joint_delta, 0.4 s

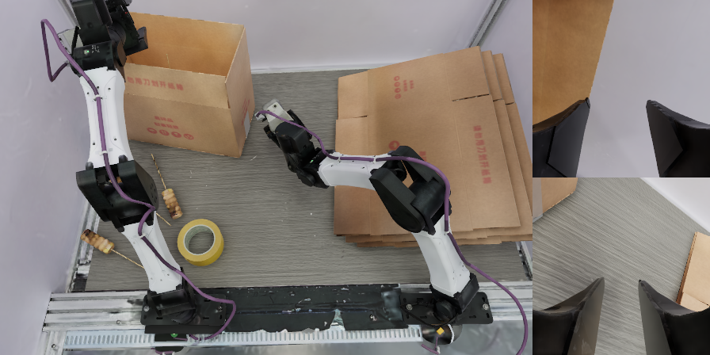R joints 46 128 82 23 33 -16, 474 41 93, 93 18 -33, 32 -83 45, 37. L joints 13 116 127 -35 0 -99, 581 402 386, 89 20 -40, 35 24 90, 59. Camera -148 64 963, 47 4 -88, 0 -100 -5

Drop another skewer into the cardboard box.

R526493539288737569512 L498508509485496494501
